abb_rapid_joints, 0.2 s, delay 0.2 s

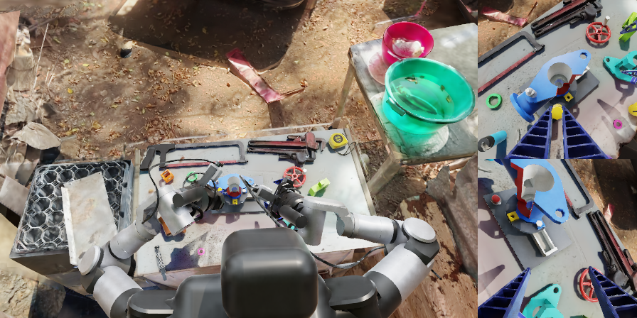R joints -45 -61 49 -138 -33 71 -72, 390 -101 164, 58 35 -74, 78 -50 38, 76. L joints -38 46 -22 -132 51 86 65, 393 74 210, 48 -43 -76, -64 -77 4, 14. Camera 18 17 1204, 44 -1 -90, -6 -100 -2
T_ROB_R: MoveAbsJ [-45.0,-61.1,49.2,-137.7,-33.0,71.4,-71.7], vmax, fine, tool0;
T_ROB_R: g_MoveTo 75.6;
T_ROB_L: MoveAbsJ [-38.0,45.5,-22.2,-132.1,50.6,86.2,65.4], vmax, fine, tool0;
T_ROB_L: g_MoveTo 14.4;

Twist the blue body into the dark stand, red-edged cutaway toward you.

T_ROB_R: MoveAbsJ [-50.8,-64.0,43.0,-130.8,-55.4,73.1,-75.9], vmax, fine, tool0;
T_ROB_R: g_MoveTo 75.9;
T_ROB_L: MoveAbsJ [-47.5,33.1,-35.4,-125.4,36.8,96.8,51.1], vmax, fine, tool0;
T_ROB_L: g_MoveTo 0.0;
